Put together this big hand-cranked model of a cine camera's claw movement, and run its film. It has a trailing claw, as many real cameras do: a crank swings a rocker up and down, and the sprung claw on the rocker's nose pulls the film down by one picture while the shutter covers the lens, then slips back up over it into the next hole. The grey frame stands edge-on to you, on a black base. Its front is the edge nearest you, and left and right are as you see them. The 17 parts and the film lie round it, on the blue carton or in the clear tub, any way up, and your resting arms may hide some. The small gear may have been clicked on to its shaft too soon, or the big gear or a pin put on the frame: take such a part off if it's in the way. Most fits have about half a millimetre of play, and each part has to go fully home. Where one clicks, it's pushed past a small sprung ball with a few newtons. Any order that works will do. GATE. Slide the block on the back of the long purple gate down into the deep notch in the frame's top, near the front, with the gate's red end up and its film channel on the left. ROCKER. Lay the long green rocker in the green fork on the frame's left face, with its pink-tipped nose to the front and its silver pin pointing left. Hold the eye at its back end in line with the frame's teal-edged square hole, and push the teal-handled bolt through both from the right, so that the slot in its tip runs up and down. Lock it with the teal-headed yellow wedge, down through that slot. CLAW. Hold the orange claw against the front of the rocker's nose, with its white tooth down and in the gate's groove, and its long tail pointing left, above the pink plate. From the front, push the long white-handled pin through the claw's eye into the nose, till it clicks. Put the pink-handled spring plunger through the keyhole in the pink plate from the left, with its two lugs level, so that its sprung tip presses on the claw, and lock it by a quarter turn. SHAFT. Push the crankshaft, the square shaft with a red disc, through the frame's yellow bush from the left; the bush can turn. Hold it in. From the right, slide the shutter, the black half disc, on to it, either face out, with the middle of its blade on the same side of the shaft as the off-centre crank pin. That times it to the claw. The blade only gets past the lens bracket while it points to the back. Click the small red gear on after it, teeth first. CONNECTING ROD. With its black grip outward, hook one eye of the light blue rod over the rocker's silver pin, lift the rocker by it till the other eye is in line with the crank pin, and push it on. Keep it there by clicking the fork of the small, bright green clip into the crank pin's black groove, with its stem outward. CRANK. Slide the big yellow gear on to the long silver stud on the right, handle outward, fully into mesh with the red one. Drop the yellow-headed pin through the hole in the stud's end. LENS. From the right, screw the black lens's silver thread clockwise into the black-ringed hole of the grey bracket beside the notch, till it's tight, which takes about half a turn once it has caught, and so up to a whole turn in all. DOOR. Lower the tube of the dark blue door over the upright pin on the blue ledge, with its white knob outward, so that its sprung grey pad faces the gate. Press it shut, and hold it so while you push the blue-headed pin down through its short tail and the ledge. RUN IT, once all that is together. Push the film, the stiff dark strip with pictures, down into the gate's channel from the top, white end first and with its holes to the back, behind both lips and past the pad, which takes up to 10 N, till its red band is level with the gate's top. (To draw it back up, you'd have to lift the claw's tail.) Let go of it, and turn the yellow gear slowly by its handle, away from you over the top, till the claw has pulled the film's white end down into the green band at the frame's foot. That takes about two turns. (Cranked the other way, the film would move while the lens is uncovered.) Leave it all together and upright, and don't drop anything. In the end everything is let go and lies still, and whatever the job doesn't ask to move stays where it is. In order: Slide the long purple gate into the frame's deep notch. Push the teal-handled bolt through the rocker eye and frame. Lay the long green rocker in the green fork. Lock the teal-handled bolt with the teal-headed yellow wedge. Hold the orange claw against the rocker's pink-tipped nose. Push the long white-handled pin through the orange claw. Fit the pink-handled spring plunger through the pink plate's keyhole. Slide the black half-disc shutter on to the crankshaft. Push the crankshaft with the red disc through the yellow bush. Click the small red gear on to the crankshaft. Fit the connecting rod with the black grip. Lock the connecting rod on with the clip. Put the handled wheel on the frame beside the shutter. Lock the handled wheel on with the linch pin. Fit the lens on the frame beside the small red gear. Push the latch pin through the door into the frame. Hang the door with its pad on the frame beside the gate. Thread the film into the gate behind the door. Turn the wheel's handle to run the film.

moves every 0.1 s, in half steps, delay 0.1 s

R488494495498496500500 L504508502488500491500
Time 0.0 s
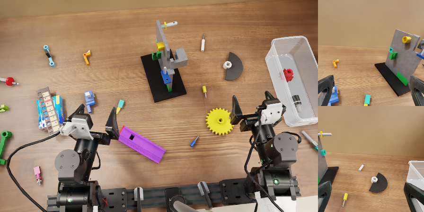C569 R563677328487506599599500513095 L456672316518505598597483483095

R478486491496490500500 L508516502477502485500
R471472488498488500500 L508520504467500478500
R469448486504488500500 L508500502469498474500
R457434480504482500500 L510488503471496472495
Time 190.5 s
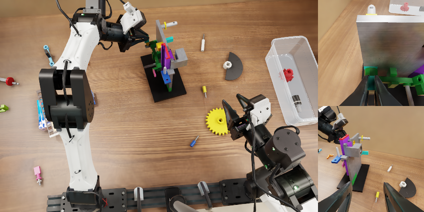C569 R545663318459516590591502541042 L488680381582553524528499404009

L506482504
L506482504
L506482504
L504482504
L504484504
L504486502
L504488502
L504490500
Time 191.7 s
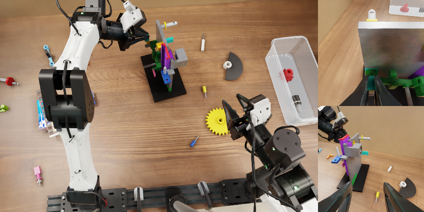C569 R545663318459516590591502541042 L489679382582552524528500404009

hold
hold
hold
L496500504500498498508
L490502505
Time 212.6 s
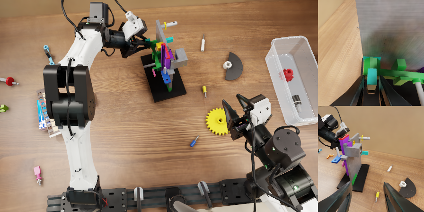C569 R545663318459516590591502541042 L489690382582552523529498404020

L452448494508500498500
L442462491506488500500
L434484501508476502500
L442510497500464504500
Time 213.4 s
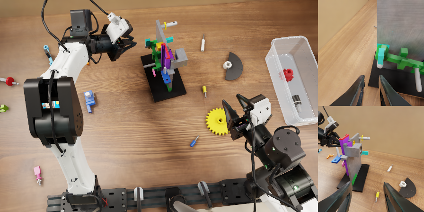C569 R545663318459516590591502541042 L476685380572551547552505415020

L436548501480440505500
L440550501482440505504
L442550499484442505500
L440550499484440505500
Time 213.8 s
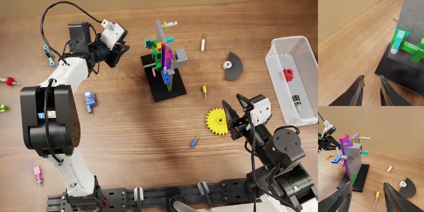C569 R545663318459516590591502541042 L469690379557554562572503431023

L438550501484440507500
L434546501486438507500
L432546500488438507500
L434544499490440507506
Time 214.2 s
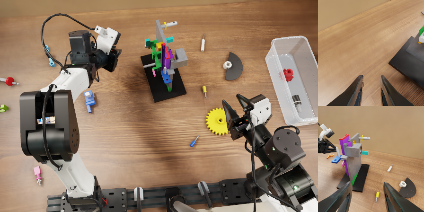C569 R545663318459516590591502541042 L460695379536559572589502454023

L438544499490440507506
L438544497490440507505
L438542497490440507500
L434544495492438508500
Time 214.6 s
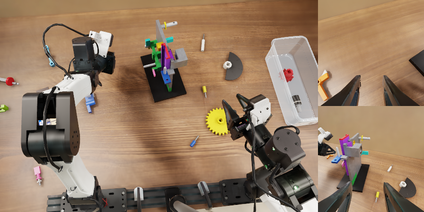C569 R545663318459516590591502541042 L453700380515562577597503478031

L434546495492438508500
L434552491489438509500
L433558488487438509500
L437564489487442509500
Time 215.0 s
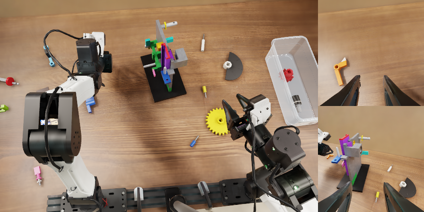C569 R545663318459516590591502541042 L446701380493563577600506505031

L440562489488446507500
L450552491490454507500
L464540494494466508500
L470530500496472508500
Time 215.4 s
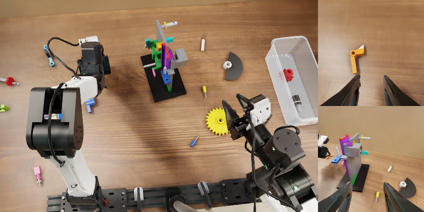C569 R545663318459516590591502541042 L439707378476566571596508525031

L472528503496474508500
L472528505496474508500
L474528503494474508500
L474530501494476508500
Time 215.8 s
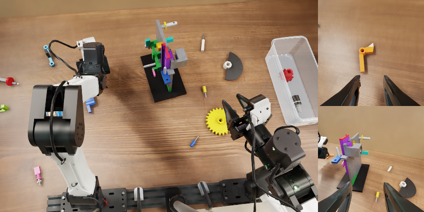C569 R545663318459516590591502541042 L436709378468566568593510534031

L476528503494476506500
L482526503496482506500
L486522503496488506500
L490520503496492506500
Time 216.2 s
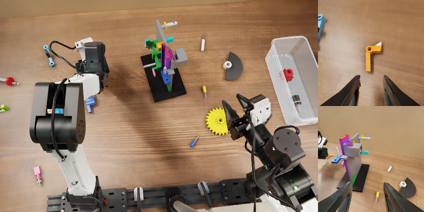C569 R545663318459516590591502541042 L434710378463566565591510541031

L492518504496492506500
L492518504496492506500
L492520504496494506500
L496518502496496506500
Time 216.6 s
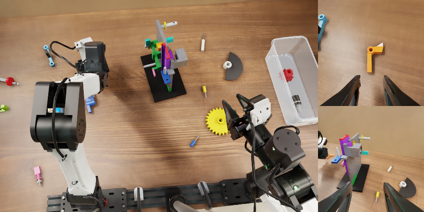C569 R545663318459516590591502541042 L433711379462566564590511542031

L498510500
hold
hold
hold
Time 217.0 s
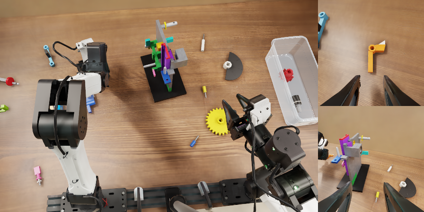C569 R545663318459516590591502541042 L433712379459566563589513543031

hold
hold
L489512509500500498500
L481520517
L477526521502500496500
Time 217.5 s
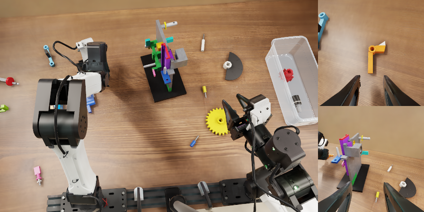C569 R545663318459516590591502541042 L433714380459566563589514543031

L481514517
L483510517
L487506519
L489508519
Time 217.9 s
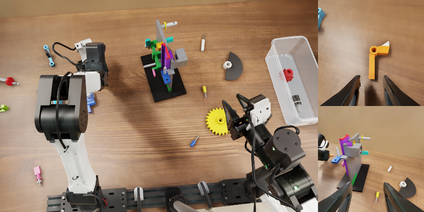C569 R545663318459516590591502541042 L431717382459566563589512544031

L489508513
L489506515
L489506517
L487506517
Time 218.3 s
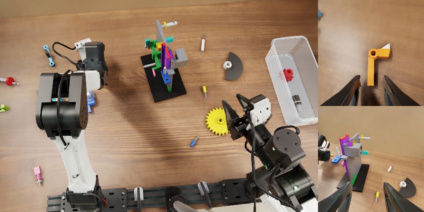C569 R545663318459516590591502541042 L430718383459567563589512545031

L487506515
L489502511
L492502508
L494502504
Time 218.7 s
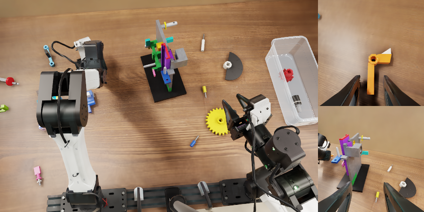C569 R545663318459516590591502541042 L429719385459566563589512545031

L494502504
L494502504
L496502502
hold
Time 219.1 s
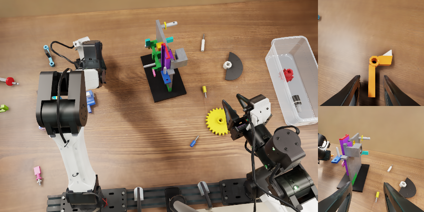C569 R545663318459516590591502541042 L428719385460566564589511544031

hold
hold
hold
L500502498500500500469
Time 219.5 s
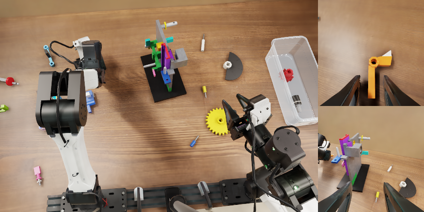C569 R545663318459516590591502541042 L428719385461566564590511543031

L500502498500500500469
L498502498500500500490
L498502498500498500494
L498502496500498500494
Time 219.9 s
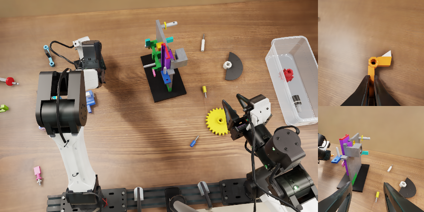C569 R545663318459516590591502541042 L428719386461566565590511543007

L500502498500500500494
L500502496
L500504496
L500504496
L500504496
L500504496
L500504496
L500504496
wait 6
R486490499490492501500 L500482498
R472478499478484505500 L498462500
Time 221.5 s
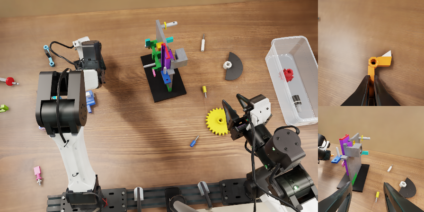C569 R544664318459517590591502541042 L428719386461566565590511543007

R460466496472476509500 L512436493504508500494
R454454494471472513500 L527410489512516503494
R460462490479476513500 L530408494516518503494
R456460490477472513500 L543406490522528505494
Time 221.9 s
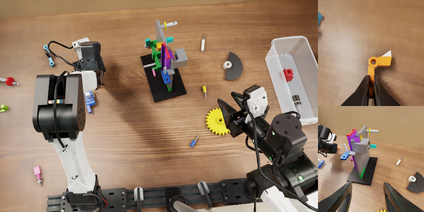C569 R539660319450531581586511549042 L429714381463566565591512540007

R453460488473470513500 L557414483526538505494
R446452489469468514500 L570420470526546507494
R443450487467466516500 L576420468526550509494
R443448485467466516495 L578420468526552509494
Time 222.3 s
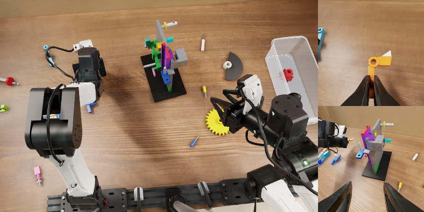C569 R533656317439543566579523557042 L436705375473556578596510525007

R443448485467466516495 L580420466525554511494
R441448483467464516495 L580420466525554511494
R441448481467464516500 L582422464527554511494
R441446481469464518500 L584422464528554509494
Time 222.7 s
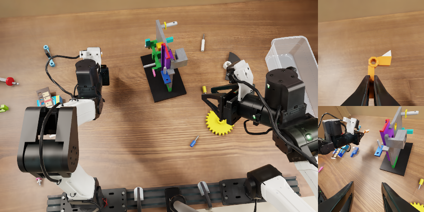C569 R525651316428552546568540562036 L445696368491546588599513504007

R441446481469464518500 L584424462528556509494
R433464486477470517500 L584422460530556510494
R420482492483476515500 L584422458530556510494
R442492491489484509500 L584424454530556510494
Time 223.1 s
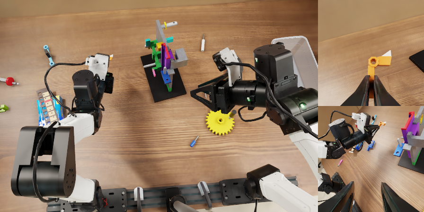C569 R516648316420554526556553564036 L455689360511536593597518482007

R470488492494494508500 L584424454530556510494
R488482493498498506500 L585422452532556510494
R490480493500496506500 L587422450532556510494
R492482494502496504500 L585424446532556510494
